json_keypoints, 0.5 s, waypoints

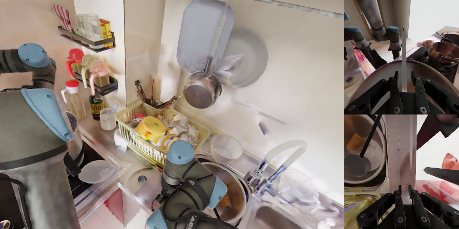R 325 -133 82, 1 0 -100, -74 67 -1, 25. L 485 367 235, -80 -7 -59, -8 100 0, 41. Camera 16 -24 772, 76 -16 -62, -9 -98 15
{"right": {"points": [324.8, -133.0, 202.0, 341.9, -148.2, 82.1, 309.0, -118.2, 81.9]}, "left": {"points": [581.4, 374.9, 305.9, 482.7, 397.6, 234.6, 487.8, 336.5, 234.5]}}

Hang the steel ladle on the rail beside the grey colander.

{"right": {"points": [339.0, -148.5, 139.8, 353.8, -161.7, 19.9, 325.5, -135.9, 19.7]}, "left": {"points": [553.9, 372.5, 286.7, 456.9, 375.8, 215.3, 458.5, 354.5, 215.3]}}
